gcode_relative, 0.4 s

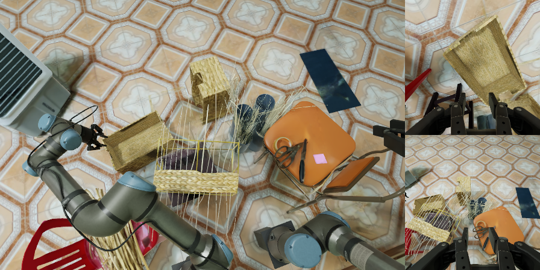R 279 -332 1067, 60 0 -80, -1 -100 0, 40. L 762 478 401, -5 -35 -94, 94 -32 7, 44. Camera 241 98 1487, 33 -11 -94, -32 -95 0

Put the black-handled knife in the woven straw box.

T1 G91 G1 X0.0 Y0.0 Z0.0 A0.0 B0.0 C0.0 S40.4
T2 G91 G1 X-1.8 Y-90.9 Z67.2 A1.4 B-2.0 C-10.6 S44.2
